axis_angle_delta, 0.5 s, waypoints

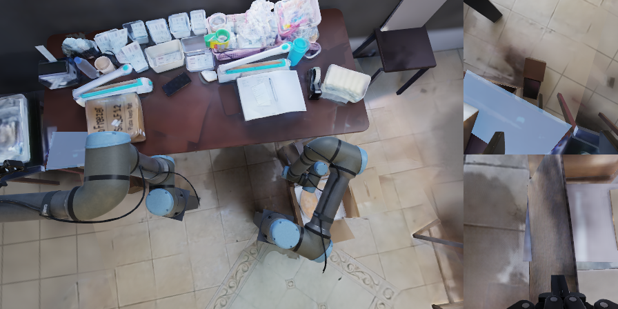R 456 -442 -381, 26 16 -95, 53 -85 0, 0. L -29 819 339, 0 -1 -100, -77 64 0, 87. Camera 81 -27 1258, 19 5 -98, 24 -97 0

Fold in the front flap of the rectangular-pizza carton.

right position: 1.5 -2.5 -1.1; rotation: -0.16 0.99 0.04 0.5; gripper: 0.0
left position: 0.0 0.0 0.0; rotation: -0.26 -0.02 0.96 0.1; gripper: 8.8
